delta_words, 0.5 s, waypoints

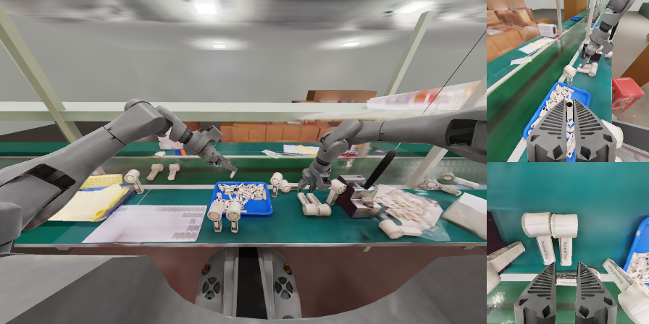R 347 519 583, 0 96 29, -100 0 -1, 52. L -46 344 542, 65 71 27, 38 0 -93, 16. Base. Camera 601, 0 50 87, 100 0 0

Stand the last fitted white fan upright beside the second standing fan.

R left 1 down 60 away 19 tipaway 0 open 1 L close 16 B500500500
